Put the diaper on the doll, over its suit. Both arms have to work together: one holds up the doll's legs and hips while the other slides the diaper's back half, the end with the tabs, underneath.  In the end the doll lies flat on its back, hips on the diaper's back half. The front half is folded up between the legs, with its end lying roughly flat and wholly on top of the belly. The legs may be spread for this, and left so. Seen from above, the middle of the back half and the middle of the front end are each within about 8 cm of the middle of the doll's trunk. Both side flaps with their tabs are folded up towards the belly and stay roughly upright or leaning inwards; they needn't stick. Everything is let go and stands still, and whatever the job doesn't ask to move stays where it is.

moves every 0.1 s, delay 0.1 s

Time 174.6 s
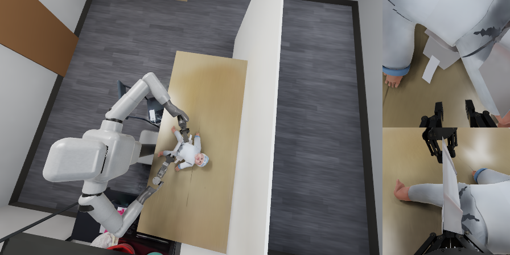C581 R460758234546531583587500452000e387697124 L486763276505595470402498479032e435660346

R513495490 L506505500499506500500
R513495491 L505505499498506499500
R513495491 L505505500498506499500
R510495494 L503504500500504500500
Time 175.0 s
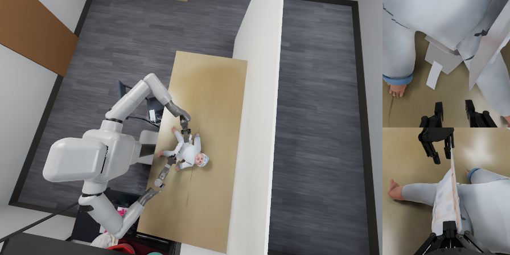C581 R465758230546531583587500452000e388696123 L488765275503594467401499489032e437660345

R510496493 L504504500500505500500
R511498492 L505505498498508500500
R514499490 L506507499498508500500
R514499490 L506507500499507500500
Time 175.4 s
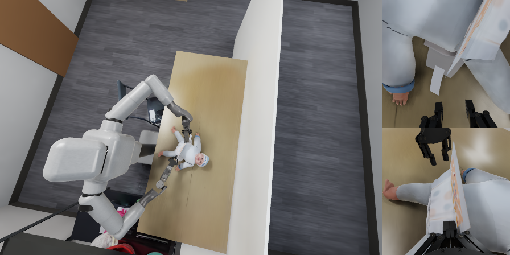C581 R468758227546531583588500452000e389696123 L490766274500594465400499499032e439661342

R512499491 L505505500499505500500
R511501492 L506506499498507500500
R512502492 L506507499498510500500
R513503491 L507508499498510500500
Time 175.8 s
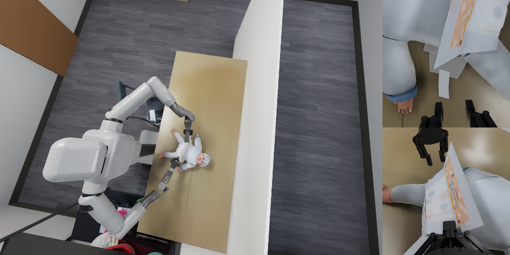C581 R472759224546531583588500452000e390696124 L492768273495592462401499511032e442662340

R511503492 L506506499499507500500e505509494
R503500491 L505505500499505500500e503508496
R497496488 L504504498498504500500
R494495487 L504504500499504499500
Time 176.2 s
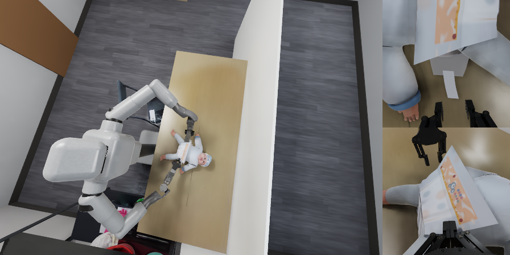C581 R473759220546531583587499451000e390695123 L494770272492592461402500520032e444664337

R493495489e487496494 L504504499499504500500
R492494490e487497494 L504504499499505500500
R492494489 L504504499499505500500
R492494490 L504503500499504500500
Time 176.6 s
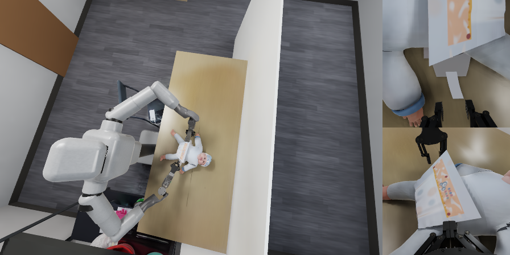C581 R471757214547531583587499451000e385693121 L496771272489591460404500527032e446666334

R493495493 L504503500499503500500
R492500493495502504531 L502502500
R491504493490503507531
R494500496493502504523
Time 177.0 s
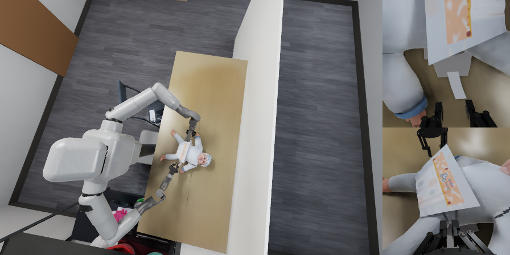C581 R467758210547540579586500449026e383689118 L496772272488590459405501530032e447667333

R495502499492502506506
R494508498487503510500
R495506501487503509500
R495506502489503508500
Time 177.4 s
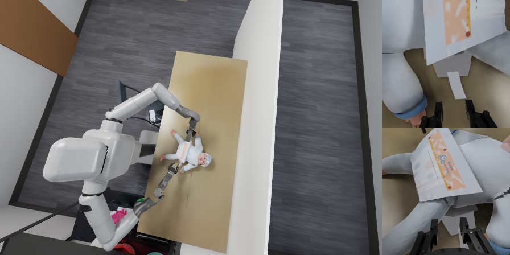C581 R465762209545558568583501444031e383686116 L496772272488590459405501530031e447667333

R496505503491502506500
R497504504492502505500
R497505503493502505500
R496504503493502505500
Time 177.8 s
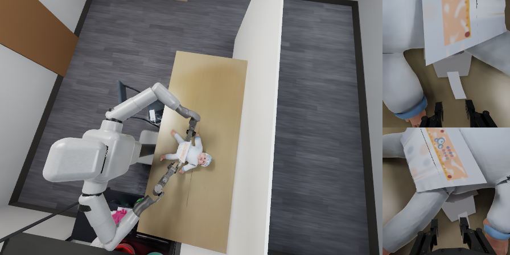C581 R464765208541571558581501441031e385686117 L496772272488590459405501530031e447667333

R497504503494502505500
R498502504495501504500
R499502503495501503500
R500501503496501503500e504508505
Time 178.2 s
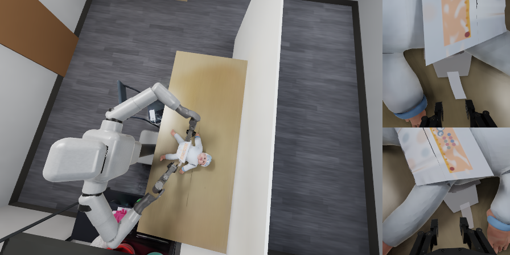C581 R462768208538579549579501438031e388688119 L496772272488590459405501530031e447667333

R499501503496501503500e504509505
R498502503496501503500
R498502503497501503500
R500501503
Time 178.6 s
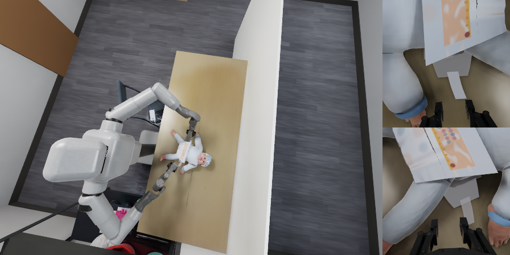C581 R461769208534583543578501437031e390690120 L496772272488590459405501530031e447667333

R501501502498500501500
R500502501496501502500
R500502502496501502500
R499501502497501503500
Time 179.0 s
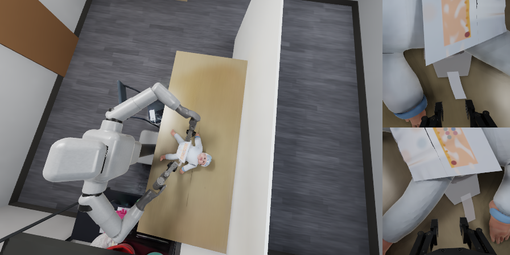C581 R461771208532586539577500436031e392692122 L496772272488590459405501530031e447667333

R499502501496501503500
R501502501496501502500
R500502502497501502500
R501501502497501502500
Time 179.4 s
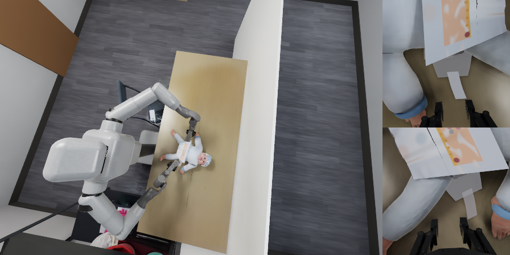C581 R460772208529590533576499435031e394693124 L496772272488590459405501530031e447667333

R501500502e508497501
R501499502e505495499
hold
hold
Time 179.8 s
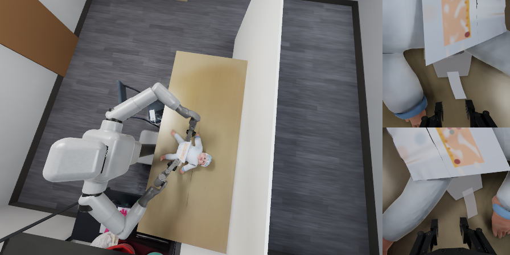C581 R460772208528591531575499434031e396693125 L496772272488590459405501530031e447667333

hold
R505503500500498500500 L497504498500498500500
R509507499500496500500 L495508495500496500500
R511509499500495500500 L492510495500495500500
R511510499500495500500 L492510495500495500500
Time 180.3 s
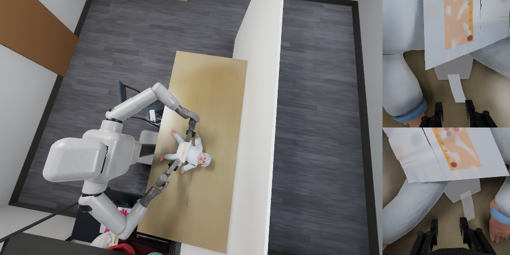C581 R463775208527591533579499438031e399692125 L495775270491591459403502525031e446668333

R511509499500495500500 L492509495500495501500
R511509499500495500500 L492509495500495501500
R512509498500496500500 L492510495500494500500
R509508498500497500500 L493508496500495500500
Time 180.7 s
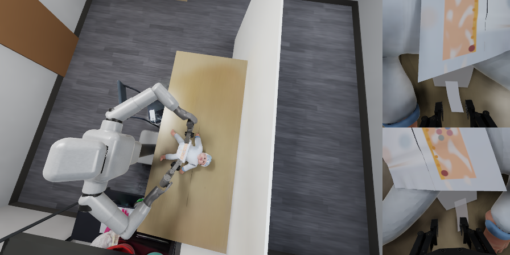C581 R468779207524591535583499444031e403691127 L493778268494591458402502518031e446669334

R507509499500497500500 L495509497
R506512500 L499512497500498501500
R507513499500498500500 L500514497
R506513499 L500513497500498500500
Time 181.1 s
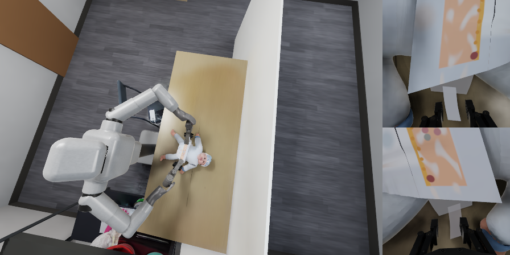C581 R471783207523590536584499446031e406691129 L492783266494591458401501515031e446672333

R506513498500498500500 L500513497e499512498
R504510499 L499511498500498500500
R503509499 L500510499
R502510500 L502511500
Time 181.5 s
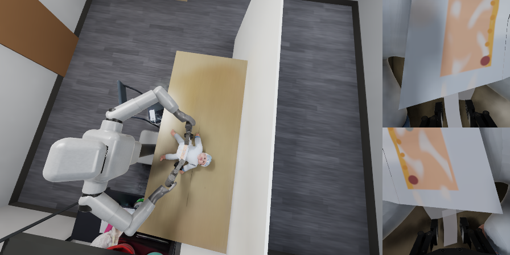C581 R473787206523590536585499448031e407692131 L492787266496591458401501512031e446675332

R500510500 L501509499
R498509500 L500507500
R499505501 L500504500
R499502501 L499503501
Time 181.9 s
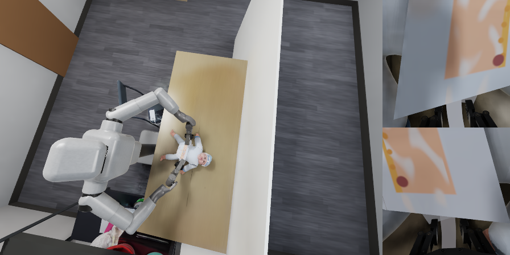C581 R473790206523590536585499448031e408693132 L493790265496590457401502512031e446677330

R498502500499500500482 L498503501501500501481
R498502500499500500482 L498503501501500501481
R498502501500500501488 L499502502501500500488
R498501501500500501493 L499501502500500500492
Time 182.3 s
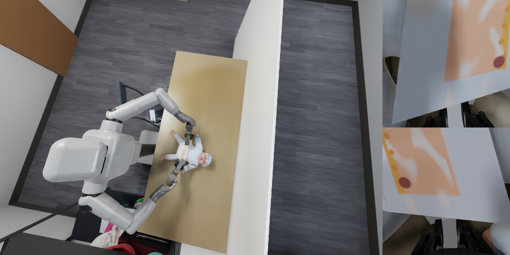C581 R474790206523590536585499448021e408693132 L493790265496590457401501513021e447677330

R499501500500500500493 L499501502500500500492
R499501500500500500493 L499501502501500500492
R499495501498500503490 L499496501504499501490
R500490502496500506490 L500490499507499502490
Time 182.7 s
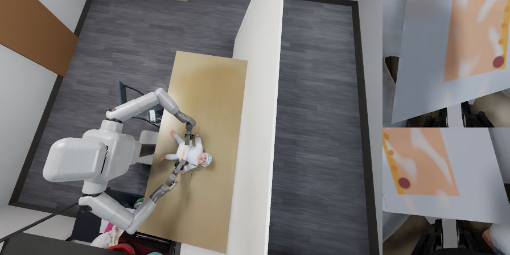C581 R473790207521591535585500448021e409693133 L492790265495591460401500512021e447676330

R504485502495501507490 L502485497508499503490
R505487501496501505490 L503486496506499502490
R506487503496501504490 L502487493506499501490
R507486505496502505490 L501486492507499501490
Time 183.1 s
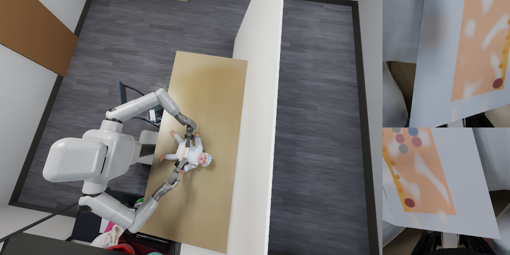C581 R473786207513595528584504447020e414691136 L492786264492595470401495510020e449673327

R508485507495503506490 L500485490507498501490
R508488506496502505490 L500487490506499501490
R506492503 L501492493
R504496501e504493500 L501496495e500502500
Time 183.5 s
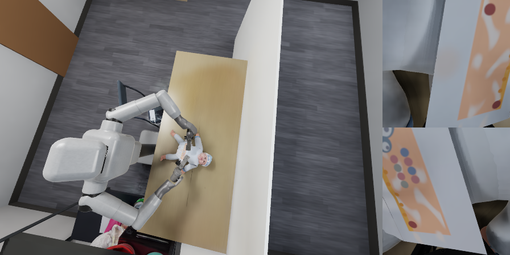C581 R474782209506597523583508444020e419690140 L493782262492597479400493507020e451671324

R503498500 L500498497e498503502
R503498500 L499498496
R503498500 L500498497
R503498500 L500497497
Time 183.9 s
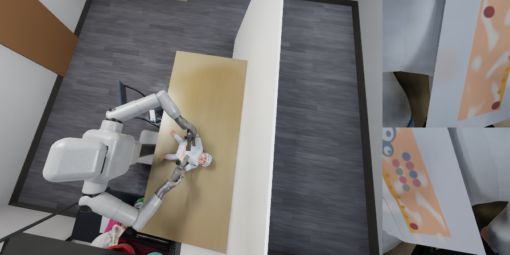C581 R474782209506597523583508444020e420689140 L492782262492597479401493507020e451672324

R503498500 L500498497
R503498500 L500498498
R502499500
hold
hold
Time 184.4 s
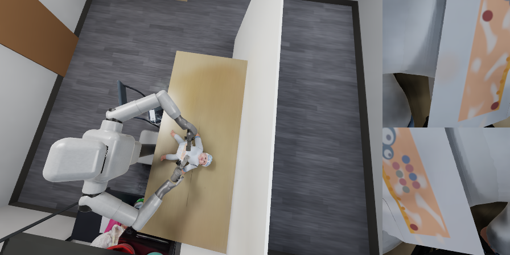C581 R475781210507597523583508444020e420688140 L492781262491597478401493508020e451671324

hold
R500500500500500500514 L500500500500500500514
R500500500500500500512 L500500500500500500512
R499500500500500500509 L501500501500499500508
hold
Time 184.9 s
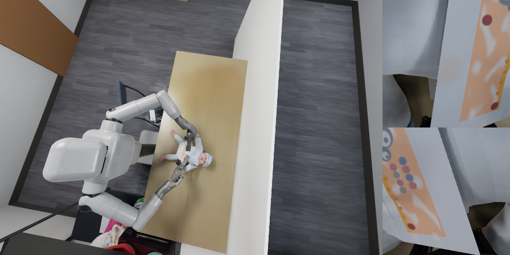C581 R475781209507597523583507444031e419688140 L492781261491597478401493508030e451671324

hold
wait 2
R496500495502499498500 L501500506497501500500
R493500490504497496500 L501500512494503499500
R491501487505497495500 L501501516493503499500
